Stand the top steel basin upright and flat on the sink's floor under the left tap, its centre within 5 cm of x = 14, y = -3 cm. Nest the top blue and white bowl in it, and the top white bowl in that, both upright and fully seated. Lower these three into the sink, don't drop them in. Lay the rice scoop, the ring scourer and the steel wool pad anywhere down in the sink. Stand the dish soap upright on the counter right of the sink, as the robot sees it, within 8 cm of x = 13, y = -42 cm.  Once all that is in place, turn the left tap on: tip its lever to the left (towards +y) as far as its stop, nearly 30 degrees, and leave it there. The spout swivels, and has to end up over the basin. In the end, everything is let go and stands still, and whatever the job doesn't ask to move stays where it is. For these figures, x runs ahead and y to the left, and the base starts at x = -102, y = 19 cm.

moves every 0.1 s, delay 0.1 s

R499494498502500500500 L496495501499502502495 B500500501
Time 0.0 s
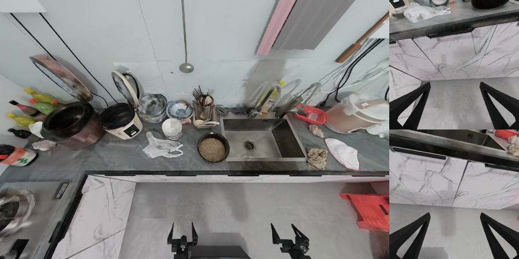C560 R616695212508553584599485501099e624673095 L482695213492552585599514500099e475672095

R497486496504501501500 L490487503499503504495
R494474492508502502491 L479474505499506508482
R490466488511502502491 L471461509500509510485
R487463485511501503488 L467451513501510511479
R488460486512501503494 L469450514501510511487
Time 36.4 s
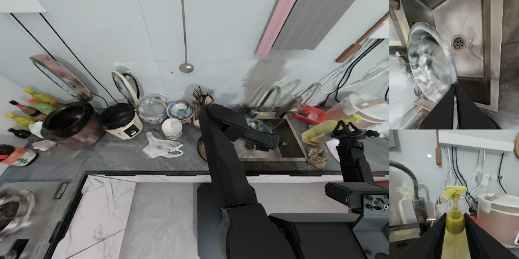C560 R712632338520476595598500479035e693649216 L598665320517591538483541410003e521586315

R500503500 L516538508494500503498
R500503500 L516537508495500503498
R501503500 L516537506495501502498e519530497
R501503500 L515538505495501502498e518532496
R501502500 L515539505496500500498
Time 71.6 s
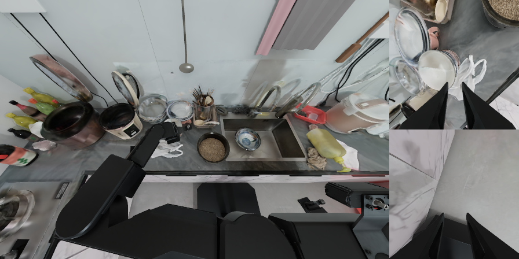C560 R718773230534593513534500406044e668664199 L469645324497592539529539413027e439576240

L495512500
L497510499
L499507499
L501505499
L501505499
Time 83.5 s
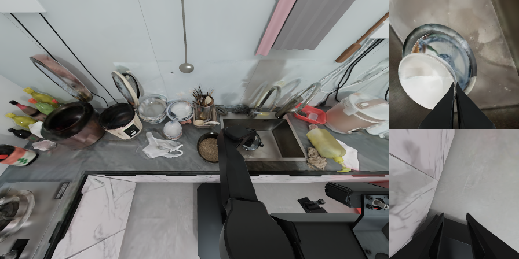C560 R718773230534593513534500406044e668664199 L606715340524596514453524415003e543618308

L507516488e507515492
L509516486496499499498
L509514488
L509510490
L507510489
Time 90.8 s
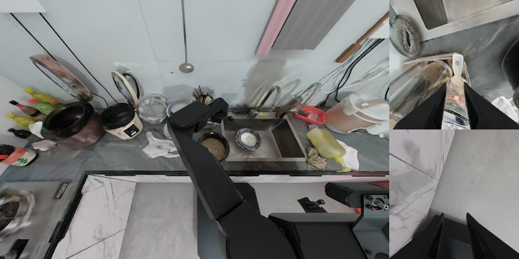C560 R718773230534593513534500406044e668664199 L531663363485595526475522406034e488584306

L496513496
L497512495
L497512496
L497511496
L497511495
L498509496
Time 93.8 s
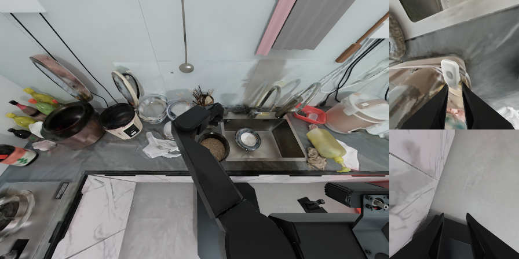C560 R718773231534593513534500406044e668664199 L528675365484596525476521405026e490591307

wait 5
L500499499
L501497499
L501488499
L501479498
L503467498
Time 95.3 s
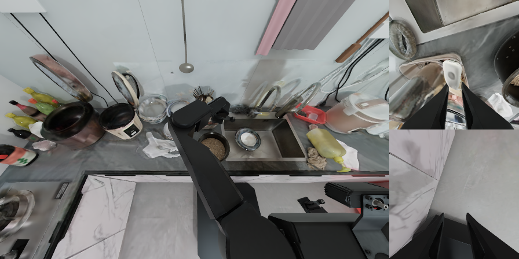C560 R718773231534593513534500406044e668664199 L533661360484596522474517405025e489583306

L491488505503498499490
L492489504502498499490
L490489505502497499490
L490489506502497499490
L492490505502498499490
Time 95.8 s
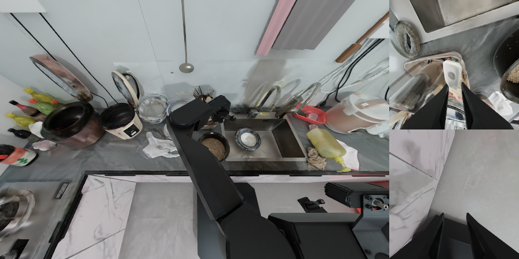C560 R718773231534593513534500406044e668664199 L532659360485596523474519405025e488581306

L497492504
L499495502
hold
hold
hold
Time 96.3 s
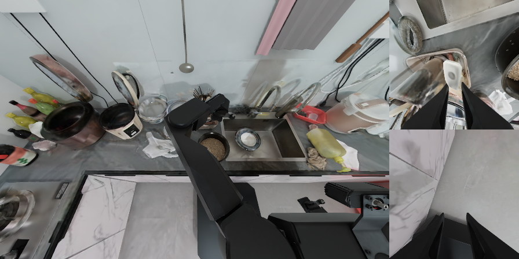C560 R718773231534593513534500406044e668664199 L531657361485596524475520405025e487580305

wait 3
L507498498499501500490
L515495496
L527490495497503500490
L538489492496505499490
L534492497498505500490
L531495494497504500490
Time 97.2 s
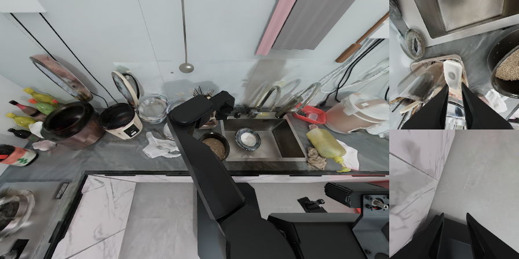C560 R718773231534593513534500406044e668664200 L537652359487597520475517405024e489578306

L531495491496503500490
L529495495498504501490
L532497492497505500490
L533500487495504499490
L531501488496504500490e526491507
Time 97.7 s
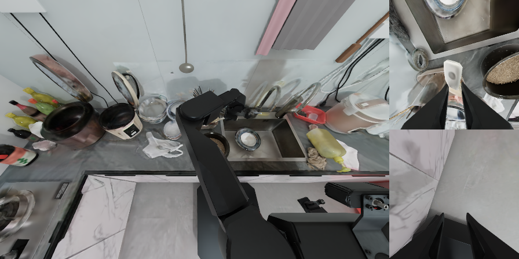C560 R718773231534593513534500406044e668664199 L552649354491599514470510405024e498575310

L532502485496505500490e528490507
L532502482495506501490
L536505479494507500490
L538508477494507500490
L537508476494506500490
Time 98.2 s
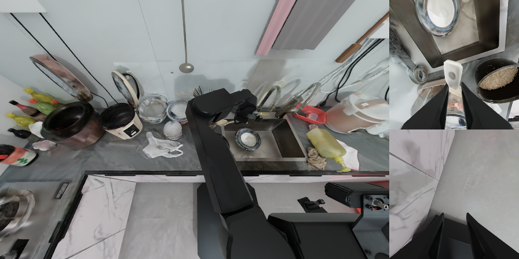C560 R718773231534593513534500406044e668664199 L567648346494600505464503407024e508572312

L535510476494506500490e531498505
L524509483496505500490e524497503
L522510484497505501490
L526510482495505500490
L529514479494506500490
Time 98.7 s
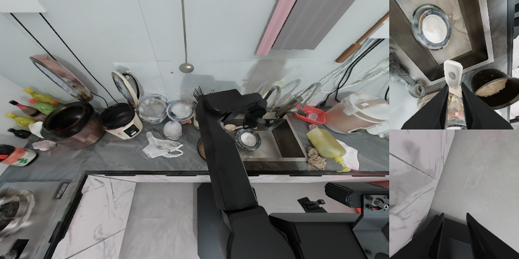C560 R718773231534593513534500406044e668664199 L579650338496600497458496409024e517572314

L527523480495505499490
L521534479494504499490
L516535481494503500490
L514536483495503500490
L511539487496503500490
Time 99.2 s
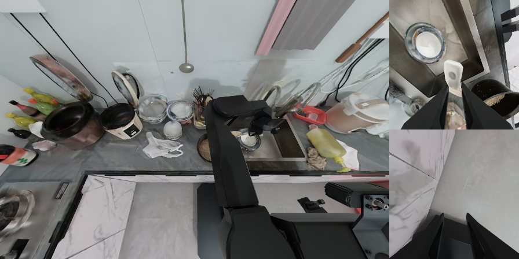C560 R718773231534593513534500406044e668664199 L588659330498599490452490413024e525579315

L508541486496503500490
L509543485496503501490
L509542484495503500490
L508538487496502500490
L506539486496502501490
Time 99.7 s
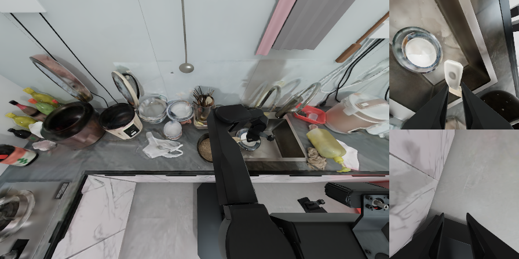C560 R718773231534593513534500406044e668664199 L590674326499599485448486416024e529590315

L506541488498503501490
L507534488497502500490
L506535485496501500490
L505538490
L505542488
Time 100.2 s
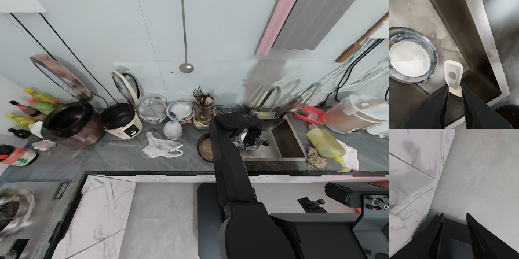C560 R718773231534593513534500406044e668664199 L590689323499598482446485417024e532601314

L506542485497502501490
L505539488
L504538491
L502538490
L502535490
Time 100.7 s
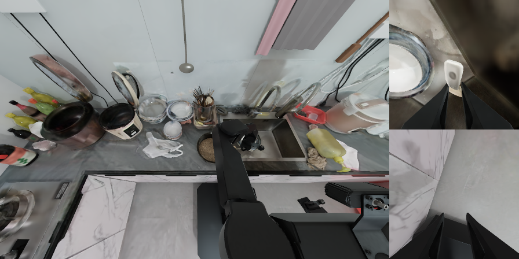C560 R718773231534593513534500406044e668664199 L591705321500598481445484418024e537611311

L503527490
L505522491
L504521492
L504521490
L504518489
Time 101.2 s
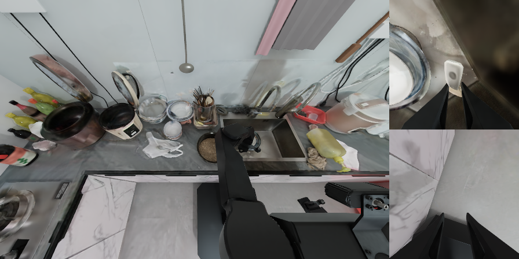C560 R718773231534593513534500406044e668664199 L590714321500598481446484417024e540617309

L505515490e507515493
L505515491e507514493
L508515489
L507515491
L505516490
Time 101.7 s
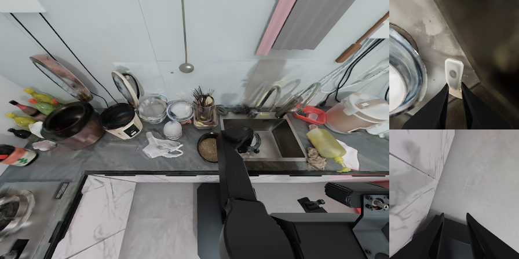C560 R718773231534593513534500406044e668664199 L590717321499598481446483418024e542620308

L504514488
L503512488
L503511488
L503511488
L503511488
L503511488
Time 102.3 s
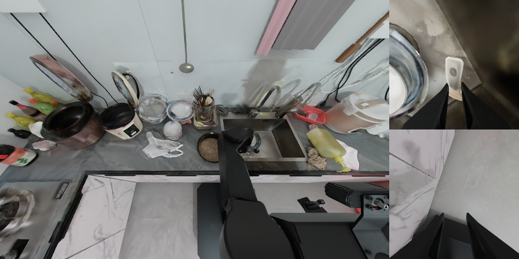C560 R718773231534593513534500406044e668664199 L591719321500598481446484418024e543620307

L502508490
L501504495
L501502498
L501502499
hold
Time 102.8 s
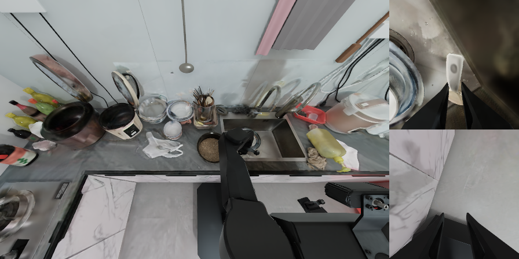C560 R718773231534593513534500406044e668664199 L591721319498598480445482418024e545622306

hold
hold
R499501500 L500500500500500500514
R499503501 L500500500500500500509
R499506501 L500500500500500500514
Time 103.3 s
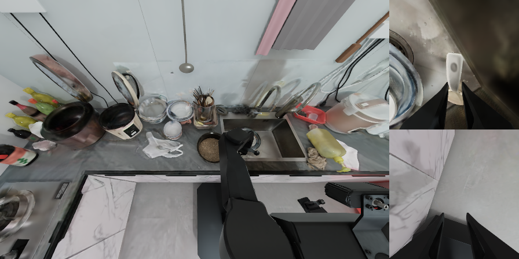C560 R718773231535593513534500406044e668664200 L591722318498598479445482418029e545622306

R499508501 L500498502501500500508
R500509501 L500489505501500500507
R501509501 L500481505
R500510500 L501474506
R499510499 L497469515502498498500
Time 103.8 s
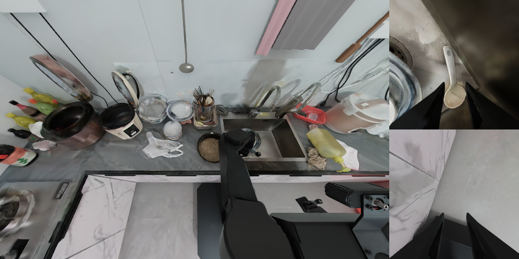C560 R717777232535593514534502406044e669664204 L592721316497598479444481419041e545623306

R499510498498500502500 L492467517503496498500
R498510497 L493467512502495497500
R500509497 L494466508502495496500e463491507
R499510495497501501500 L495465508502495495500e462492507
R497512495 L496465507502494493500
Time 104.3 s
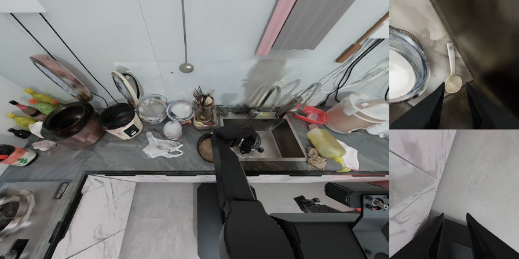C560 R717781233534593513533501406044e674664216 L591706318501598480450484415041e533617310

R497513498e501510504 L494467510504495495500
R496514499e502510506 L494466507503495495500
R495515496 L494465506502494495500
R499512501 L492462508503494494500
R499511503 L490460509504493494500
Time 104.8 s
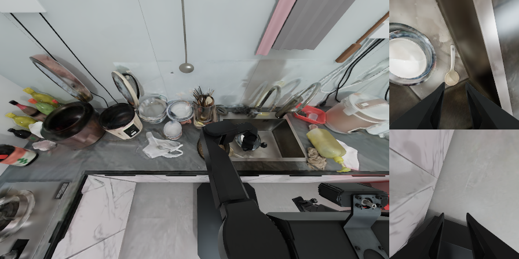C560 R716785231533593512534500406044e674668216 L590691320511598483459489409041e518613312

R499509503 L492474507503496496500
R499509503 L489475507503496496500
R498510503 L487469508503492495500
R498511503500499501500 L478461514504490493500
R498512503 L474461516505490492500
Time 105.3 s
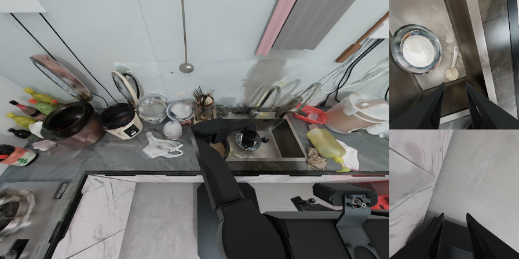C560 R715789231533593513534500406044e674671217 L586679322520597488470495405041e506609311

R499509503 L481475510504493495500
R499509503 L479479509503493495505
R499509503e504506510 L475477511503491493506
R499508503e504505510 L476479512503492495500
R500508500 L473481515504492496500
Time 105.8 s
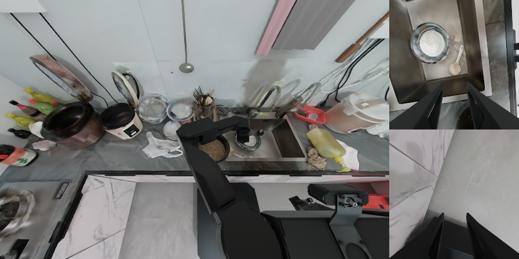C560 R714792232533594513535501406044e675674218 L577669327531595496484501401046e490607306

R502507501 L473480514504491494500
R501506501 L474482512504492495500
R501507501 L469484515503491495506
R501508503 L471483514504491493506
R502507504 L471484514504491495500
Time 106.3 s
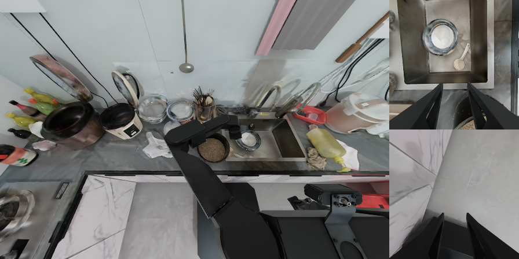C560 R714795232532594512535500406044e675676219 L566664332539592504498505400049e478606299

R501507503 L467487515504491496505
R501508502499500501500 L469485515504491494505
R500507502 L467484516504490494500
R501507503 L465485516504489494500
R502507503 L465485515503489494500
